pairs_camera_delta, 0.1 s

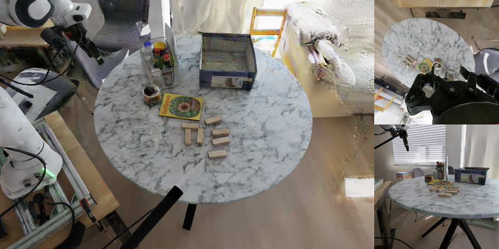R -345 -248 991, 28 57 77, -65 -48 59, 81. Camera 942, 0 -60 -80

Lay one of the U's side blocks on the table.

position x=+39 y=+23 z=+5 rotation rx=-1.0 ry=-3.9 rz=-3.8 grip=+1
